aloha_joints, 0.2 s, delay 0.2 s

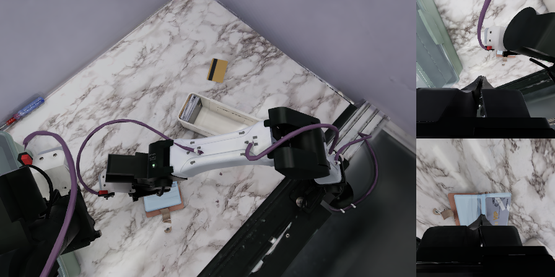R joints 46 123 94 -40 -4 -13, 320 29 34, 19 32 -93, 86 -52 0, 0. L joints -26 96 107 -75 1 1, 316 157 244, 37 -18 -91, -46 -89 -1, 0. Camera 149 3 752, 21 -22 -95, -72 -69 0
[-0.454, 1.679, 1.863, -1.312, 0.010, 0.026, 0.00, 0.795, 2.140, 1.641, -0.695, -0.071, -0.220, 0.00]

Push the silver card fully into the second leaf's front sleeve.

[-0.454, 1.679, 1.863, -1.312, 0.010, 0.026, 0.00, 0.785, 2.159, 1.631, -0.669, -0.077, -0.229, 0.00]
